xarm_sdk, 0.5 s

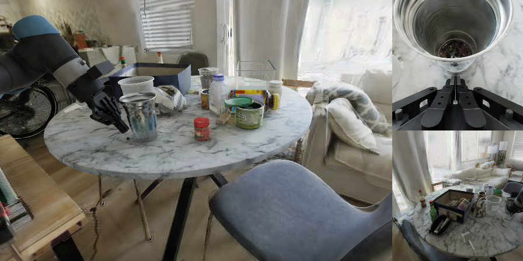R 344 -168 41, 32 -36 -88, -75 -66 0, 1. Camera 100 -651 264, 68 58 -45, 62 -78 -6
arm.set_servo_cartesian([343.6, -167.8, 41.4, -179.9, -28.4, -48.6])
arm.set_gripper_position(11)

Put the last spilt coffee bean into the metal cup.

arm.set_servo_cartesian([329.6, -152.0, 33.7, -180.0, -28.2, -48.6])
arm.set_gripper_position(0)
